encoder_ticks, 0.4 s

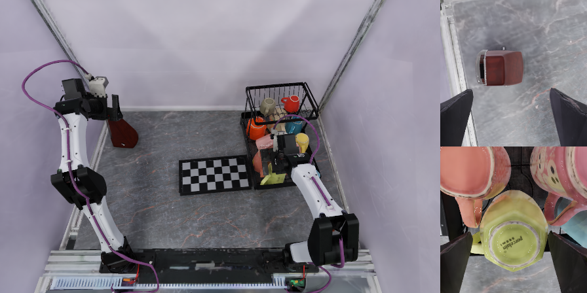R joints 6 84 64 -39 3 -1, 337 -272 124, 52 1 -86, 10 -99 5, 87. L joints 15 124 134 -57 17 17, 530 412 239, 70 -11 -70, -14 -99 2, 87. Camera -94 -40 981, 53 0 -85, 0 -100 0
2121,3006,2773,1608,2083,2042,87,2221,3458,3576,1397,2239,2237,87

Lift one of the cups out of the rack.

2120,3007,2768,1626,2089,2038,86,2229,3385,3554,1332,2352,2133,87
